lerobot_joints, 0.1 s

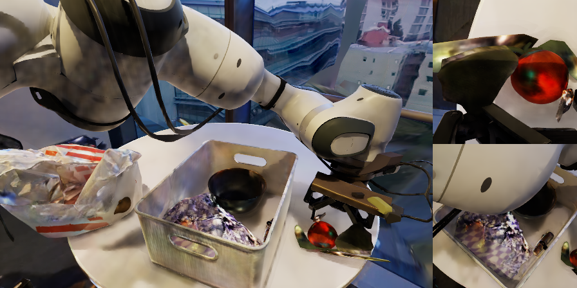R joints -1 75 -47 -69 60 119 -45, 638 -359 62, 3 8 -100, 19 98 8, 84. Camera 79 -301 544, 81 36 -46, 39 -92 -2
{"j1.pos": -0.8, "j2.pos": 74.7, "j3.pos": -46.6, "j4.pos": -68.9, "j5.pos": 59.8, "j6.pos": 119.1, "j7.pos": -45.2, "grip.pos": 99}

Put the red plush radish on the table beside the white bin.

{"j1.pos": 1.5, "j2.pos": 67.9, "j3.pos": -50.0, "j4.pos": -73.5, "j5.pos": 57.5, "j6.pos": 113.5, "j7.pos": -45.7, "grip.pos": 100}
